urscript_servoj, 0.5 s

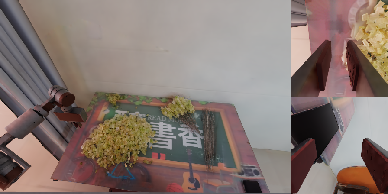R joints 55 -45 -138 -89 -91 68 69, 74 -568 76, 91 -24 -33, 24 -35 91, 50. L joints -116 -70 127 -88 -31 98 -30, 524 418 125, 0 0 -100, -8 -100 0, 17. Torso joints 168. Base. Camera 61 0 884, 68 0 -73, 0 -100 0
servoj([0.9532, -0.7937, -2.4024, -1.5547, -1.5968, 1.1909, 1.2064]) # right
rq_move(104) # right
servoj([-2.0278, -1.2243, 2.2243, -1.5401, -0.5430, 1.7071, -0.5236]) # left
rq_move(204) # left
set_torso([0.168])
set_base([0.000, 0.000, 0.0000])

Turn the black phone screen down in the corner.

servoj([1.1768, -1.0647, -2.6116, -0.7809, -1.9125, 1.5604, 1.4257]) # right
rq_move(103) # right
rq_move(201) # left
set_base([0.000, 0.000, -0.0009])
